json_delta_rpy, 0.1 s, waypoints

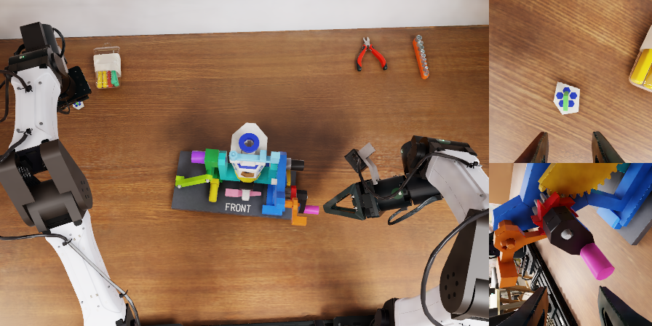R 235 -151 136, -5 87 -48, 31 -45 -84, 35. L 544 412 65, 31 15 -94, 43 -90 0, 30. Camera 33 35 906, 36 -2 -93, -4 -100 1

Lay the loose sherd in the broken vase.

{"right": {"position": {"x": -0.4, "y": -0.5, "z": -0.6}, "rotation": {"roll": 0.1, "pitch": 0.0, "yaw": 0.0}, "grip": 0.38}, "left": {"position": {"x": 3.5, "y": 4.1, "z": -3.9}, "rotation": {"roll": 0.6, "pitch": 0.2, "yaw": -0.3}}}
